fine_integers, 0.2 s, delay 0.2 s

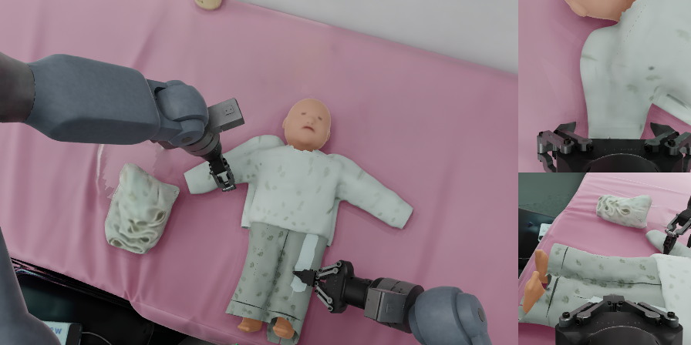R 271 -39 64, 17 74 -65, 97 0 25, 0. L 472 154 16, 11 -18 -98, -85 -53 0, 103. Camera 121 1 934, 36 8 -93, 22 -97 0
27053,-3903,6430,-16844,-18923,-10250,0,47157,15392,1584,26512,-14662,2838,10320

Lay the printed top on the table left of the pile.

26920,-3995,6035,-16853,-18876,-10173,0,47107,15447,1108,26531,-14641,2754,3483
